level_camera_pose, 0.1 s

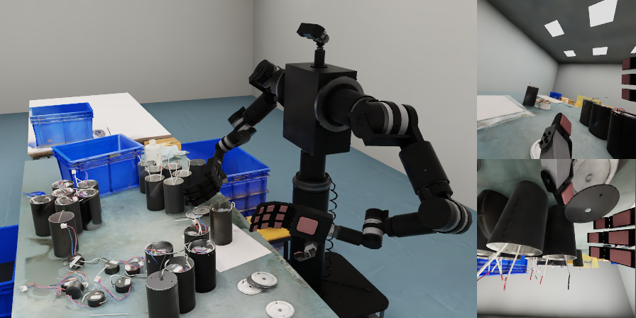R -204 868 1895, -9 94 -34, -63 -32 -71, 78, tips -34 89 161, 2 177 200, -14 193 170, -12 213 141. L 177 777 1271, -73 63 -26, 59 77 24, 122, tips -34 -91 164, 70 -223 214, 66 -250 188, 61 -267 155. Camera 960, 0 34 94, 100 0 0
R449717724491594466437468429078t500500500i500500500m500500500r500500500 L544694568427563474559577524122t500500500i500500500m500500500r500500500

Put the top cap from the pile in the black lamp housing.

R451708720491594467439468428077i500501500
